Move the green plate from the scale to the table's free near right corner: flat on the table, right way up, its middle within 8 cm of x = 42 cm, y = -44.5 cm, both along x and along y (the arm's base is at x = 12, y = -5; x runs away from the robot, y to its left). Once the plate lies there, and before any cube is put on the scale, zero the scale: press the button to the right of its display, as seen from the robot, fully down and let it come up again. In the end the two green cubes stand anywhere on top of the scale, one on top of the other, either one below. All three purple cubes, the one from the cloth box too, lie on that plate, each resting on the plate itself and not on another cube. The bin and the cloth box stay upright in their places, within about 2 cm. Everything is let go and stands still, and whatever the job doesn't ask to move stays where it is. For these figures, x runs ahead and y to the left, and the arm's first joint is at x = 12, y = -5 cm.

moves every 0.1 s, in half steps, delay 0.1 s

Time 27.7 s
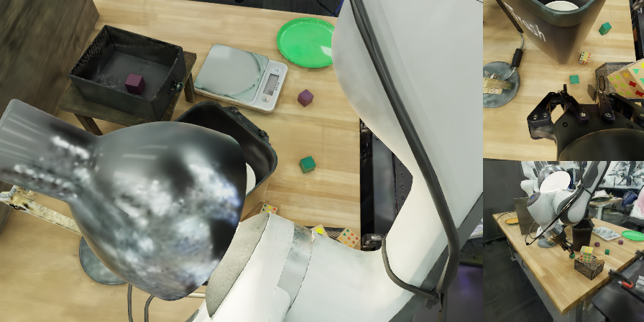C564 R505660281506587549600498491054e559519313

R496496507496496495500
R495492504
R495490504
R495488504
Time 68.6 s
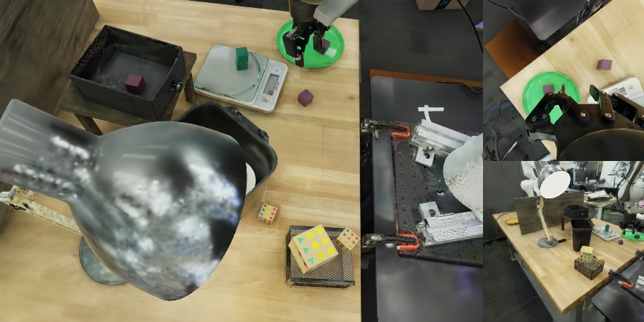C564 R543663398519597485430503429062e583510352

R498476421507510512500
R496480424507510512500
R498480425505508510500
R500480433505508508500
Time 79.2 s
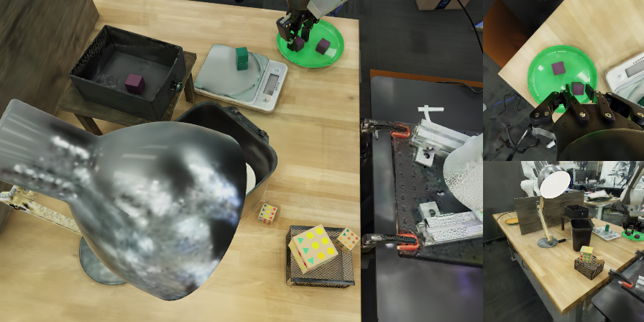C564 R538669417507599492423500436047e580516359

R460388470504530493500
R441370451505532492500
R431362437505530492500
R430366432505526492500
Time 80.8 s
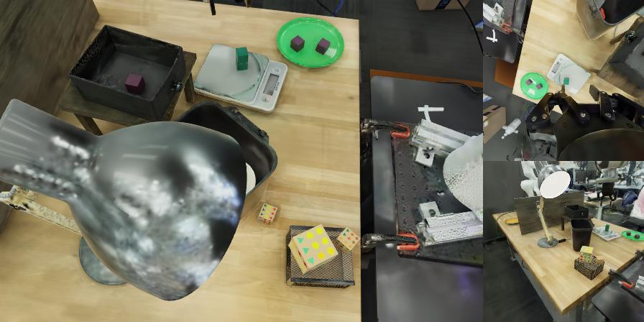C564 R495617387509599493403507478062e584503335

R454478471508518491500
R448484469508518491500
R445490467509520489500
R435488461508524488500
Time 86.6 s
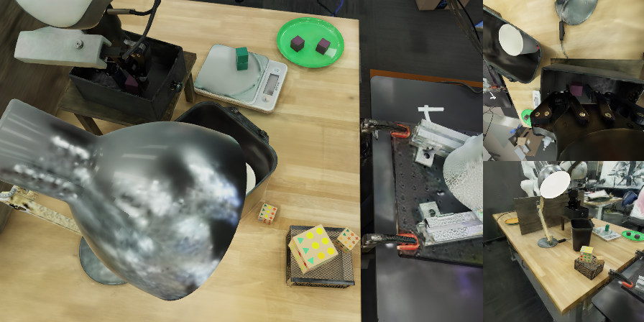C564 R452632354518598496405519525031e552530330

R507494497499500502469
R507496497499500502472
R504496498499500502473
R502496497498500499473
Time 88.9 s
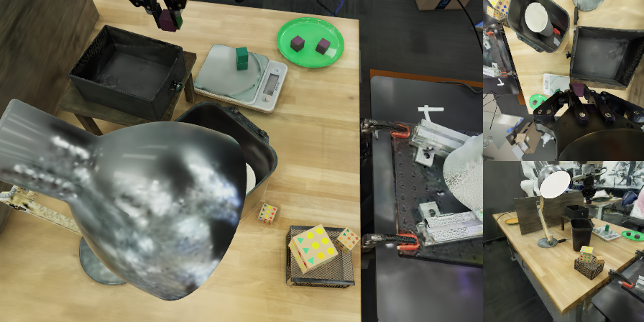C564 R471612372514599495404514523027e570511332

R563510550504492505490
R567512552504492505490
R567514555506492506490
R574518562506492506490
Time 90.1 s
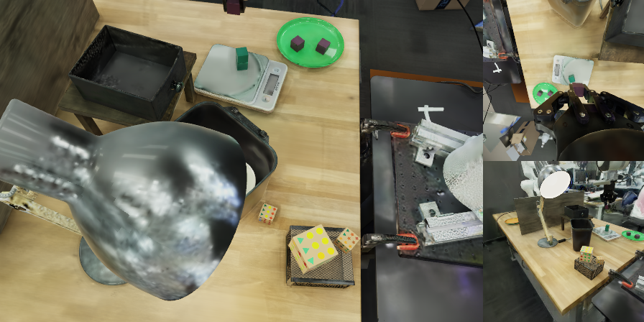C564 R500621393509599495402510520026e584503335

R555520552507492504490
R557522553507492504490
R558524554505492503490
R566528561505492503490
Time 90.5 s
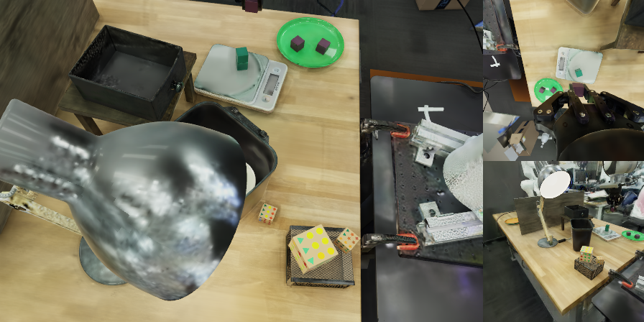C564 R509625399508600496402509519026e586502336

R552522552505492503490
R554526553504492505490
R554528553506492506490
R561536558504492505490
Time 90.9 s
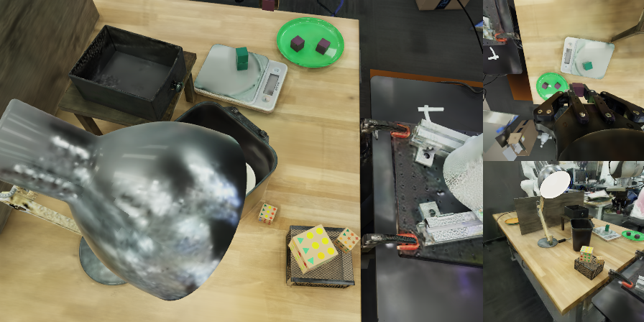C564 R518630406507600497402508517026e588502338

R548528547504494505490
R547532549504494505490
R546538551504494505490
R553546558504494505490
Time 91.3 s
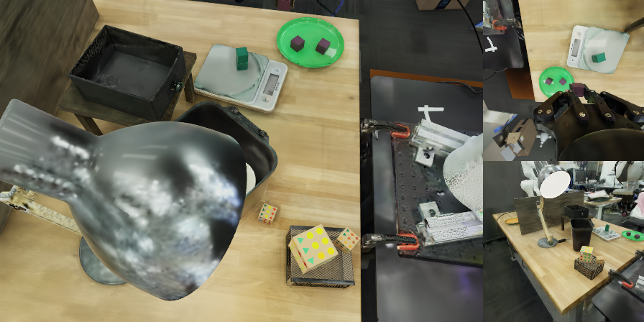C564 R526634411506600498402506516026e589502340

R542540550502494504490
R542546553502494504490
R542552557502494504490
R548560562503494502490
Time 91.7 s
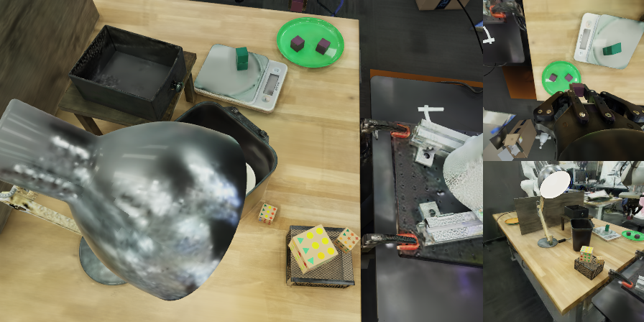C564 R535640417504600497401505515026e589503343

R538552555503494502490
R538558552503494502490
R535566553505492503490
R537572554504492505490
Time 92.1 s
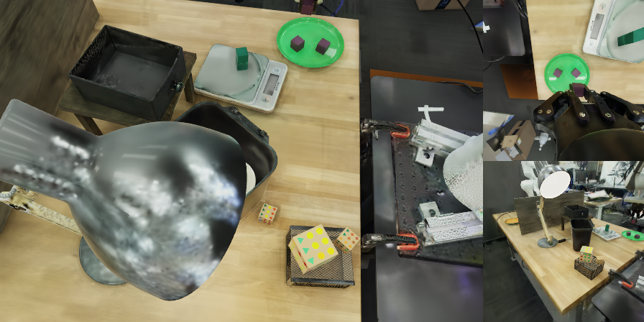C564 R542648423503600498401504514026e587506348

R529562547505492503490
R520564539503492502490
R508560531502492504490
R502558527502494504490
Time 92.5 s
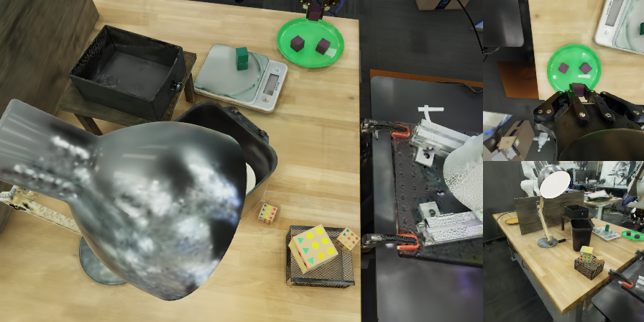C564 R547656426502600498401503513026e584509353

R499554528502494504490
R498548529503494502490
R495536530503494502490
R492530528503494502490
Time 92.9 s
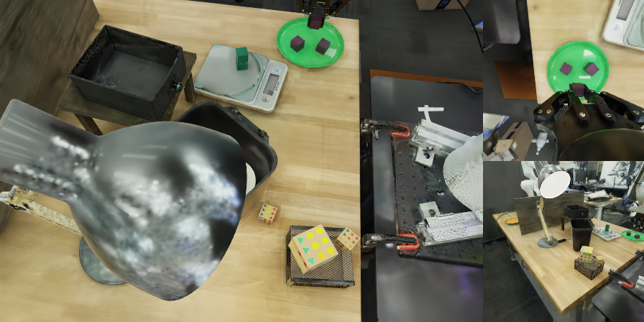C564 R549662427502600498401502512026e583512356

R487528527503494502490
R486528526502496504490
R487530525503496502490
R488530526503496502490
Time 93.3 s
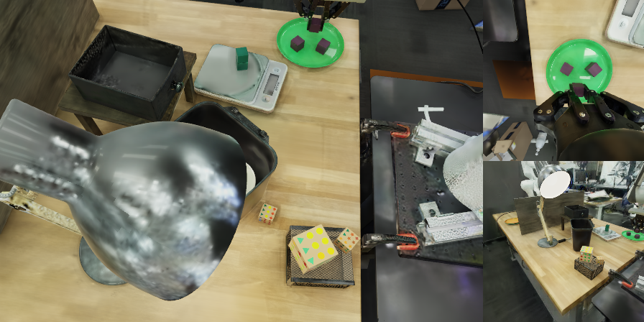C564 R549665427502600498401502512026e582514357

R488526526503496502490
R488522526503496502490
R488516526503496502490
R488512526503494502490
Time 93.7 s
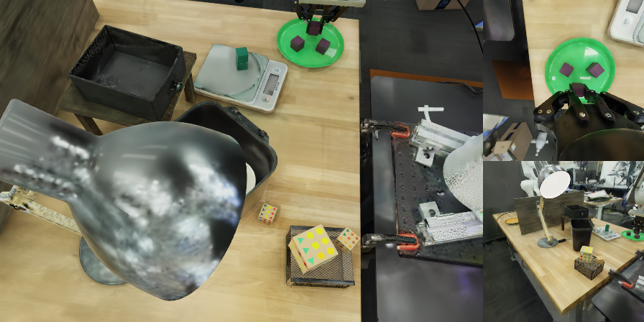C564 R549667427502600499401502512026e581515358

R488510526502494504490
R488510526502496504490
R492510521
R495510516
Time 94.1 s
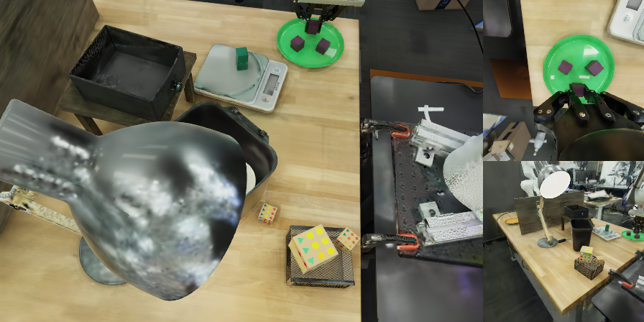C564 R548667429500600499401500510026e581516359

R496506507
R497502501
hold
R499496497
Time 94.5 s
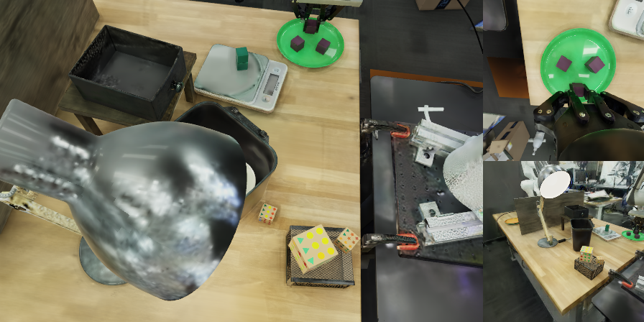C564 R548669431500600500400500510026e580517361

R501496498
R501496498
R502496497
R502496497
R502496497
R502496497
R502496497
R502496497
R502496497
R502496497
R502496497
R502496497
R502498497
R502498497
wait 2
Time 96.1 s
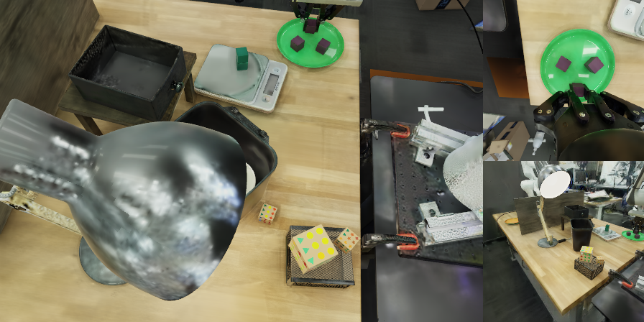C564 R547668430500600500400500510026e580517361

hold
hold
hold
R500500500501500498524
R499500502501500498524
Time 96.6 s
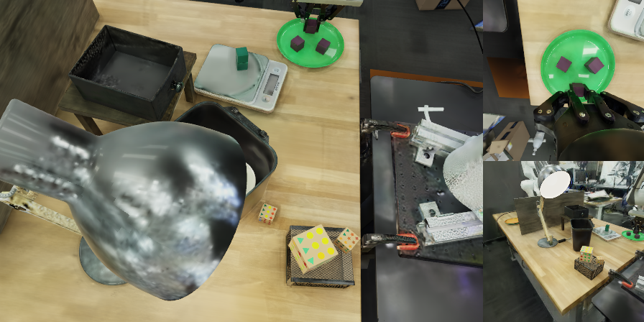C564 R548668430500600500401500510026e581517360

R499474502501500498525
R500450500500500500516
R501416472498500499515
R504392438497500498509
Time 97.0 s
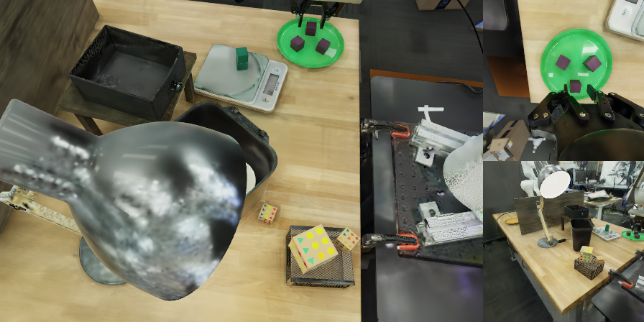C564 R547665431499600501400499510052e581515358

R507400412497500498507
R509414397
R515432391
R517458418
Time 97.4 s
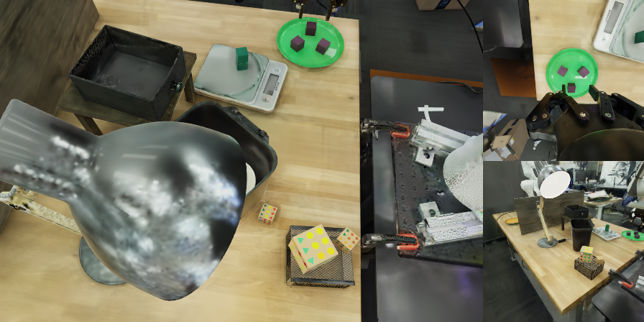C564 R546652421499600501400499509060e588506349

R517466421
R515468421
R513466413
R510470433
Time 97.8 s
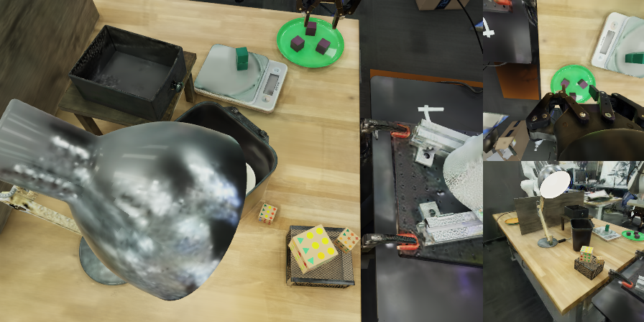C564 R547648409499600500400499509060e594500341

R510470433
R510472440
R509474442
R507476448
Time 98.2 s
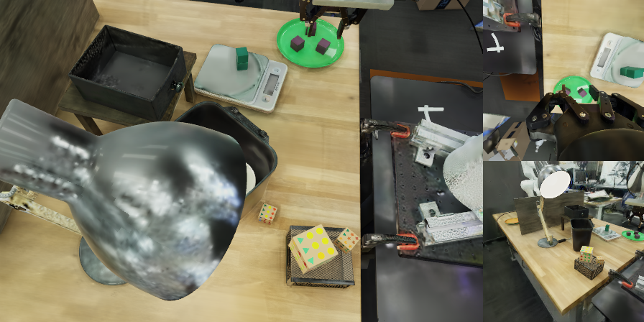C564 R548645399499600499400499509060e600497335

R505478456
R505482470
R503484476
R503486481
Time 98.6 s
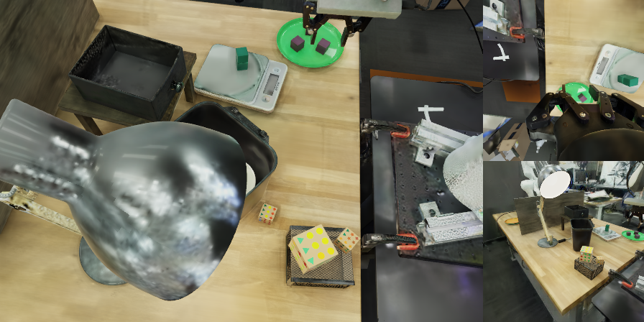C564 R548643392499600499400499509060e605495332

R502486482
R500486481
R499486483
R499486483
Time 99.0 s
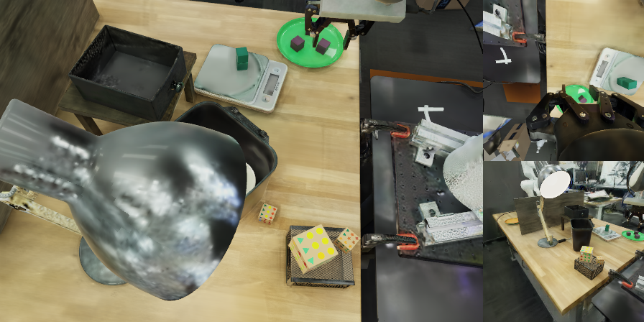C564 R549642389499600499400499509060e607495330

R499488487
R500490493
R499490497
R499492502
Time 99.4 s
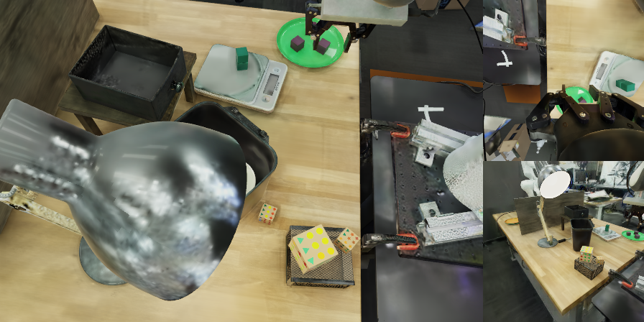C564 R549642387499600499400499509060e609494329

R499492502
R498492503
R499492502
R498494503
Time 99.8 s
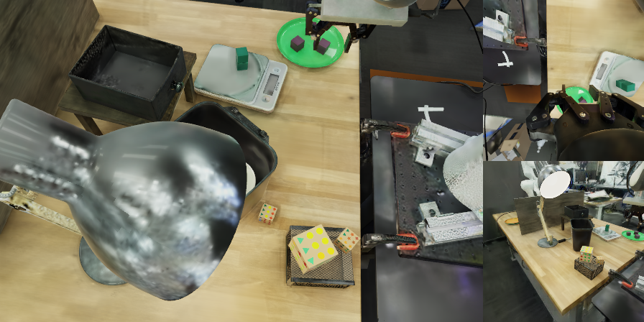C564 R549641386500600500400500509060e609494329

R498496506
R498498506
R498500506
R501500506
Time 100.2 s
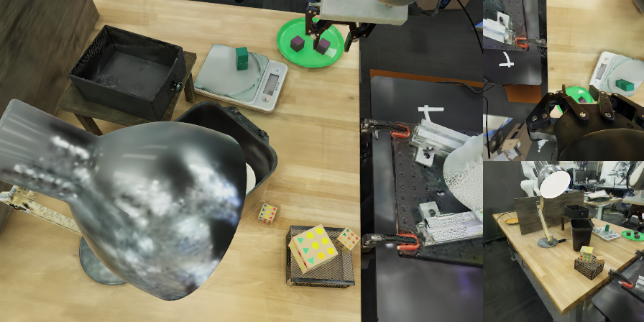C564 R549641386500600500400500510060e610494328

R501502506
R501502503
hold
hold
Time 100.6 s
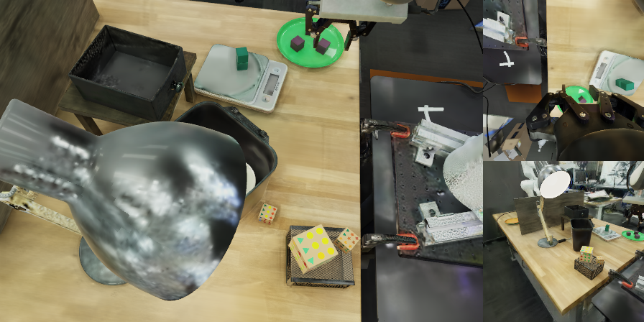C564 R549640387500600500400500510060e610494328

hold
hold
hold
hold
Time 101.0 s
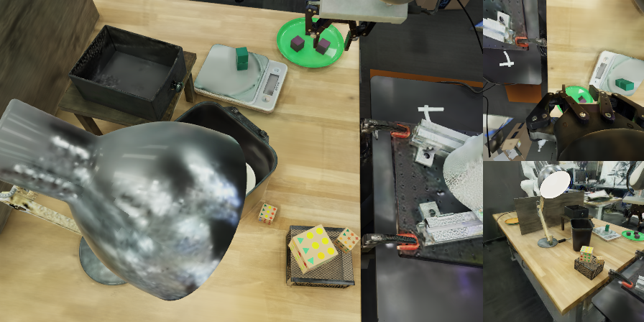C564 R549640387500600500400500510060e610494328

hold
hold
hold
hold
